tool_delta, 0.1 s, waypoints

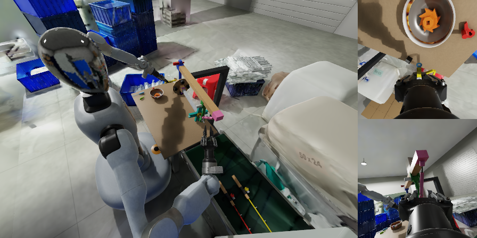R 163 636 481, 2 -37 93, 96 26 8, 28. L -109 797 1147, 69 71 14, -54 37 76, 14. Camera 1304, 0 76 65, 100 0 0

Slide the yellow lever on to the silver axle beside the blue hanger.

R500501500500500500499 L491467497524501490486
